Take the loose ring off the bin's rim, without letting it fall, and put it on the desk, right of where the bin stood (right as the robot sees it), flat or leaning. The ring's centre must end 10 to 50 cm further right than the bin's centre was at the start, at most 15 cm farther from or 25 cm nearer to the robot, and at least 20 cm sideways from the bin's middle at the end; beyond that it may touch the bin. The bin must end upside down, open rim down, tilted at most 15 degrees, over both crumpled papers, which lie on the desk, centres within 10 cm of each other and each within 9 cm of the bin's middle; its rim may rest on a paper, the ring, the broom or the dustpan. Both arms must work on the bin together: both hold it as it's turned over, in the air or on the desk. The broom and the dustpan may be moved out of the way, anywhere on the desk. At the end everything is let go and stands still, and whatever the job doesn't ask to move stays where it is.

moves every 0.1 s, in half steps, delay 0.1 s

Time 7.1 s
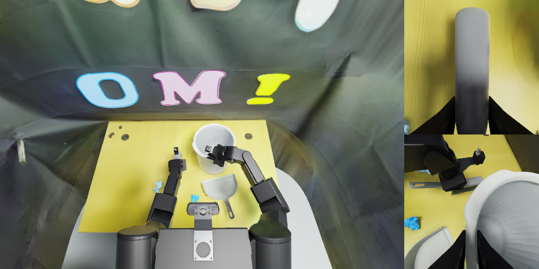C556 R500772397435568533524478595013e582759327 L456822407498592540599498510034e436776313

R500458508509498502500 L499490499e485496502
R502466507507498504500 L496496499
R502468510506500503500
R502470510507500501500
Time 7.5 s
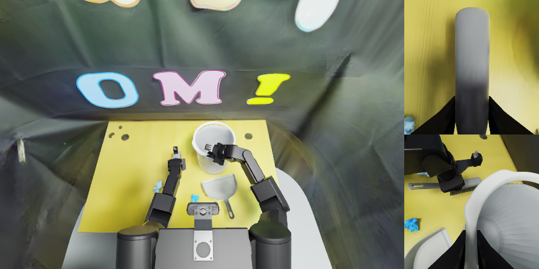C556 R500769397434568533524477594013e582758328 L455821407496591541599499510034e434775313

R502470510507500501500
R505470510507500501500
R502474507506500503500
R500486503
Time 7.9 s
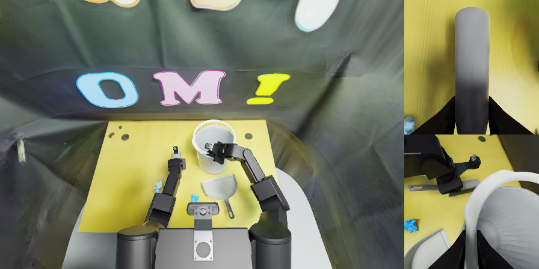C556 R500767398434567534524475594013e582758329 L455820407496591541599499510034e434775313

R499496499
hold
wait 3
R513500504500504500500 L494502500
R526500507500506500500 L487502499
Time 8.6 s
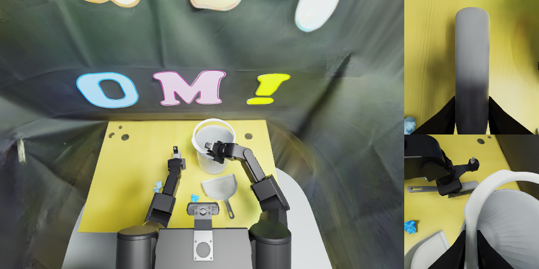C556 R500765398433566535524475594013e582757329 L455820407496591541599499510034e434775313

R553502513500514500500 L472502498
R576508518500520497500 L460500499500498500500
R570510516500516497500 L465502497
R565522509497516497500 L459504497
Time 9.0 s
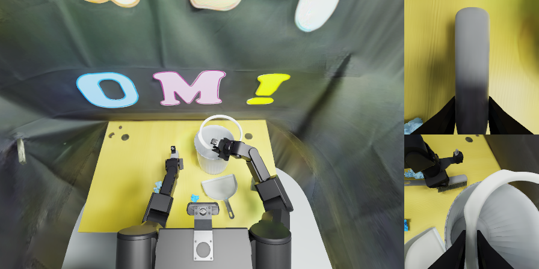C556 R509762402436564542532472591013e586756327 L451820408496591541600500510034e431775313

R568526509494518497500 L456506495499496499500
R583524511494520497500 L443506494
R557520506497514497500 L462506494
R556522508496514499500 L462506494
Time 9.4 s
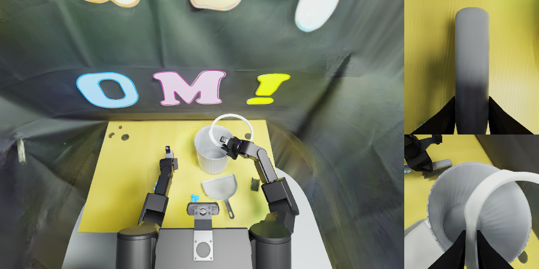C556 R521762406441565549542473587013e591756324 L442820408496591541599500511034e426774312

R561524507496516499500 L459506495
R584526512494522497500 L440506494500496500500
R565528509496516496500 L449506494499494501500
R560528509496514496500 L459508495
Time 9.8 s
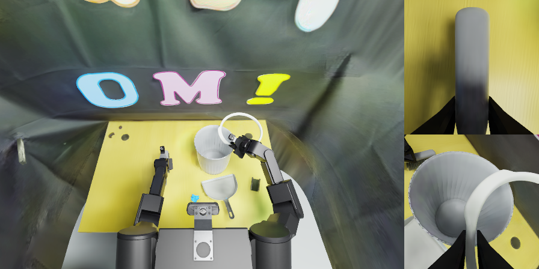C556 R531761409446564555550473582013e595755321 L434820407495591541599500512034e422774311

R567528510494516497500 L460508496
R590532515491522498500 L445508495499496499500
R570536510493518496500 L447508495499494501500
R563542509491516498500 L447510495499494501500
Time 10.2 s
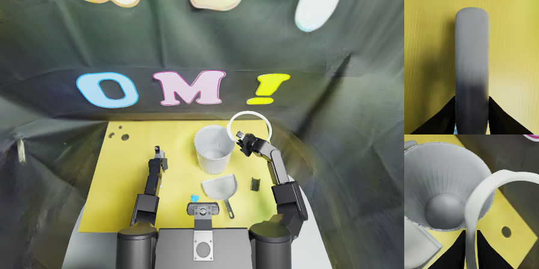C556 R542760412451563560558472577013e599754318 L427819407495591542599500512034e417773310

R567550510491518498500 L447510495
R573550510491520498500 L446510494
R564572505491516498500 L426510494497492503500
R545592501491510498500 L428510496497494500500
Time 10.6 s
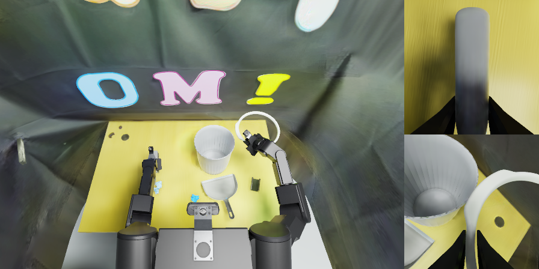C556 R551763415456562565564472571013e601754316 L418820407494591542599500513034e412771309

R534596493489508498500 L443510497
R524600489489506498500 L441504500
R512602490491502498500 L444498505
R511614488489502498500 L439496507501494499500
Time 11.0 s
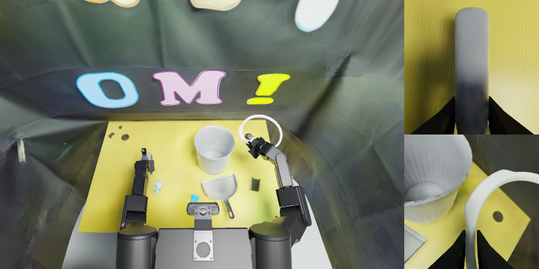C556 R556774417459562567567471568013e601755313 L408822405494592540599500513034e407769308

R506594484489502498500 L455494507501494499500
R499596483489502498500 L456496506
R495598487493500499500 L455498507501496499500
R496616483489502500500 L437496507500494500500
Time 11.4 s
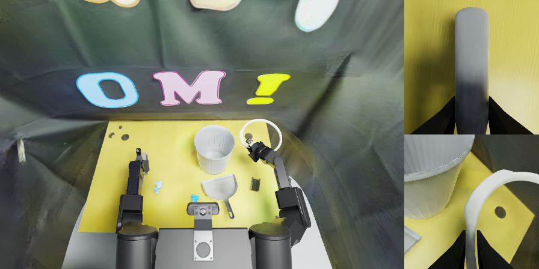C556 R557784417459562567567470568013e601757312 L401822405494591540599500514034e404767308

R501598479486502498500 L451494506
R501596479487500499500 L459498506
R501598484493500499500 L466504507
R501616482489502498500 L453508503500494500500
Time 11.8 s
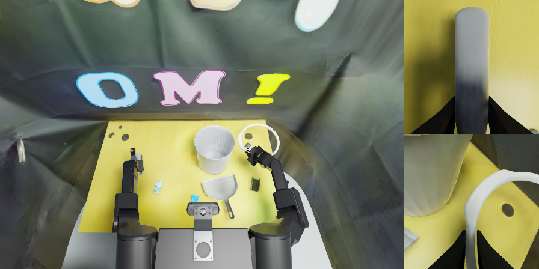C556 R557796417459562567567471568013e599758312 L393822405494591540599500515034e400765309

R498592479487502499500 L458502505500494500500
R498590479489500498500 L468504506
R501594484494500497500 L475510507
R501616482489502498500 L469514504
